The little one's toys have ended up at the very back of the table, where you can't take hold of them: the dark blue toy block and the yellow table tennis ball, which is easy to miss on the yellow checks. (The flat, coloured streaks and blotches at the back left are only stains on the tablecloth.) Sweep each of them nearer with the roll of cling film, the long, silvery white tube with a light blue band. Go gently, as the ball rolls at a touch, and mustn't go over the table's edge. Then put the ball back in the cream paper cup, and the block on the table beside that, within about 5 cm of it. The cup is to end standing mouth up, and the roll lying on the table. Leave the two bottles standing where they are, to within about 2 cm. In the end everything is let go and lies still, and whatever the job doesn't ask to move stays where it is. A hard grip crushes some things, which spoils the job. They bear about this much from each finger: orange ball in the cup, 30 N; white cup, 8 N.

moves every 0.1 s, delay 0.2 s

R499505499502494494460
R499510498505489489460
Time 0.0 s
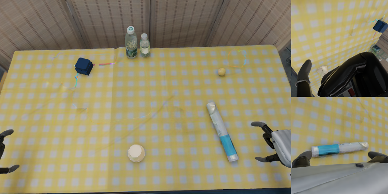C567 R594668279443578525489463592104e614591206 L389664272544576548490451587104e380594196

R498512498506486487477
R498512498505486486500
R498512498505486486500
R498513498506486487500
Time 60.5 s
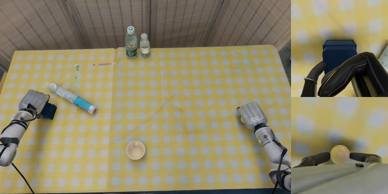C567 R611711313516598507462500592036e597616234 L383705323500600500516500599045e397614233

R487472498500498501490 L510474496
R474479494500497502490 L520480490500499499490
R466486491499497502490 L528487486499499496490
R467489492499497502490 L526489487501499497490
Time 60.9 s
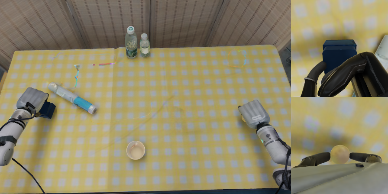C567 R608703311516598506460501592036e600607235 L387698322497600500519501598045e392608230

R465492491500496502490 L527493487
R465494490500496502490 L529497485500499498490
R464495490499497502490 L530496487
R465495491499497502490 L529495487500501500490
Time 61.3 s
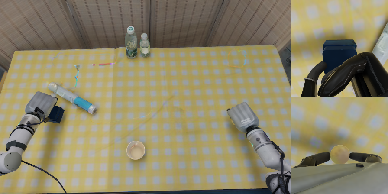C567 R594700307514599506455501590036e600601236 L399695315499600500520500598045e389603228

R464495491499497502490 L529497486
R465495491500496502490 L529497487501501500490
R464495490500496502490 L530497487
R465495490499497502490 L531497486
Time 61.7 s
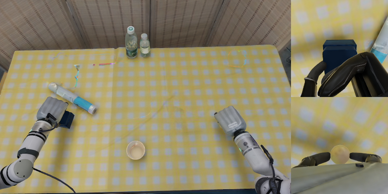C567 R580699303512599505451502587036e599599238 L411694309500600500521501598045e390601230

R462496489499497503490 L531497486500501499490
R463496490500496502490 L531498486
R463497489499496502490 L531498486500501500490e510505512
R463496490499496502490 L532498486500502500490e511507513
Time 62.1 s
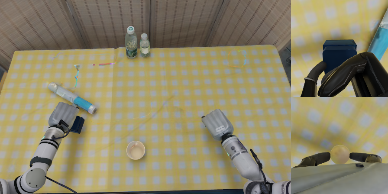C567 R566697298510599505447501585036e597599240 L423693303500600500522500597045e392602232

R463496490499496502490 L531498486
R463496489499496502490 L531498486
R463496489499497502490 L519499491
R463496489499497502490 L506499497
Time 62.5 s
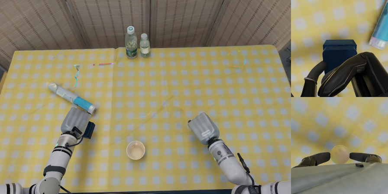C567 R552696294508600504442502582036e593601244 L436693298500600500524500597045e396605236

R462497489499496502490 L498499501
R463497489499496502490
R463496489499496502490
R463496489499496502490
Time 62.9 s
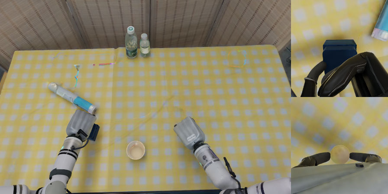C567 R538694290506600503438502579036e588604247 L439693296501600500524500597045e398607237

R463496489499496502490
R463496489499496502490
R463496489500496502490
R463496489500496502490
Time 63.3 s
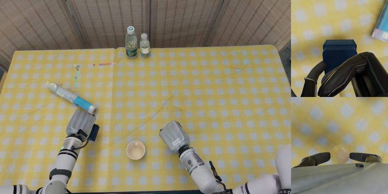C567 R523693285504600502434501575036e581607251 L439693296501600500524500597045e398607237

R463497489499497502490
R466496490499497501490
R477497493
R482498494500498501490
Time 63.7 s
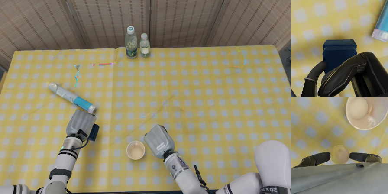C567 R509692281502600501430501572036e572611254 L439693296500600500524500597045e398607237

R483499495500498501490
R483498496
R487498497500499501490
R489499498
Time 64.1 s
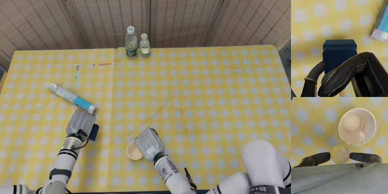C567 R502691278501600500428500570035e567613255 L439693296500600500524500597045e398607237

R492499499500499500490
R493499499
R493499499
R492499498500499500490
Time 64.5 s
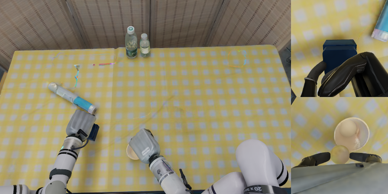C567 R498691277500600500427500569035e564614256 L439693296500600500524500597045e398607237

R493499499
R496500500
R498500500
hold
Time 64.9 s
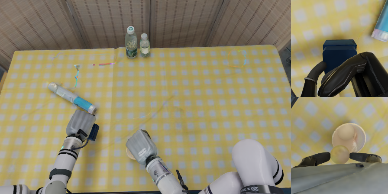C567 R495690276500600500427500568035e562614256 L439693296500600500524500597045e398607237

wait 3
R489505500
R478511498
R482514497
R493516499
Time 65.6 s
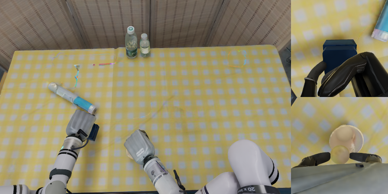C567 R492692276500600500427500568035e559616256 L439693296500600500524500597045e398607237

R499513500
R500511499
R500506499500499501514
R501503500500499500512
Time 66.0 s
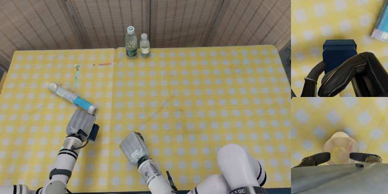C567 R489697276500600500427500568035e555620255 L439693296500600500524500597045e398607237

R500501500500500500511
hold
hold
hold
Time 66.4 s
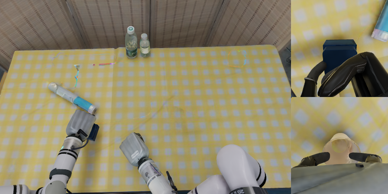C567 R489698276500600500426500568037e556621254 L439693296500600500524500597045e398607237

hold
hold
R502489501500500500509 L513503493
R504479501500500500509 L527506487
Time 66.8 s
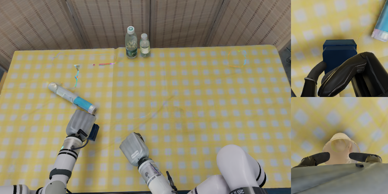C567 R489698276500600500426500568037e556620254 L439693296500600500524500597045e398608238

R505473502500500500507 L537509482
R503482501 L523506488
R514487505 L522506488
R526488508 L526507486
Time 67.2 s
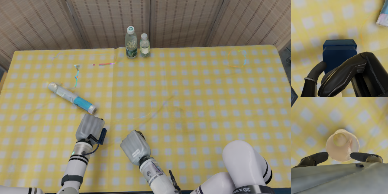C567 R490691276500600500427500568043e558615256 L449694292500600500524500597045e403615239

R534487511 L535510482
R522491506 L522507488
R524494506 L517507491
R529494507 L517508492
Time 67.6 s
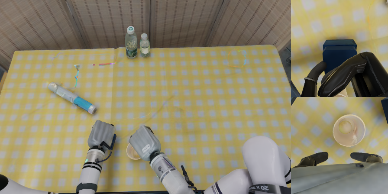C567 R499686279500600500427500568043e567608256 L459697286501600500524500597045e411623241

R538494512 L523510488
R524496507 L514506492
R524497506 L507507496
R528495506 L503509499
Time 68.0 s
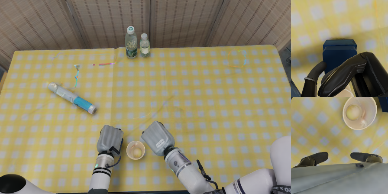C567 R510684283500600500427500568043e577601254 L466700283501600500524500597045e417628240

R538495511 L505511497
R525497506 L504507497
R511499503 L502507498
L501509499e505500503
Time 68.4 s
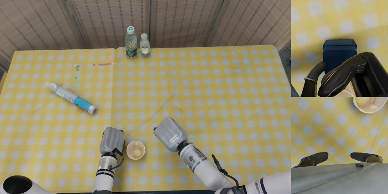C567 R521682286499600500427500568043e586594250 L467703282500600500524500597045e419631240

L501507498499501500531e504499503
L502503499500502501531
L501501499500501500525
L501501499500500500506
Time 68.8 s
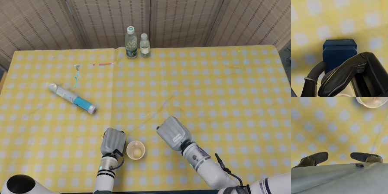C567 R522682286500600500427500568043e587593249 L467705282500600500524500597054e421631240

L501501499
hold
hold
hold
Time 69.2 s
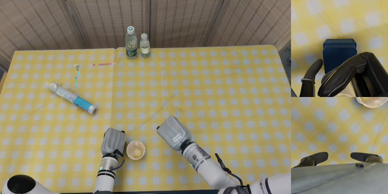C567 R522682286500600500426500568043e587593249 L468705282500600500525500597065e420630240

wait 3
L500488500
L499475500
L489469501
L480474501
L477479501
L486489501
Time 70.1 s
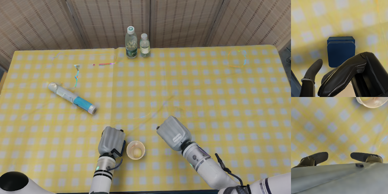C567 R522682286500600500426500568043e587593249 L466696281501600500525500597065e418627242

L488494500
L486495499
L485495500
L488496500
